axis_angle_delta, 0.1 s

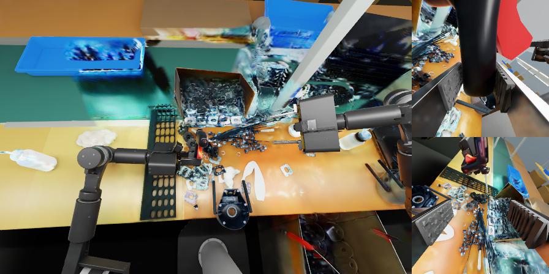R 523 -126 298, 14 82 -56, 92 10 38, 70. L 471 112 194, -5 -99 -10, -73 -3 69, 34. Camera 323 120 735, 38 -7 -92, -5 -100 6

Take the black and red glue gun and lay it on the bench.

right position: 3.1 -7.6 -0.7; rotation: -0.92 0.26 -0.29 17.4; gripper: 6.4
left position: 0.5 6.7 -1.4; rotation: 0.85 -0.39 -0.35 14.0; gripper: 0.0
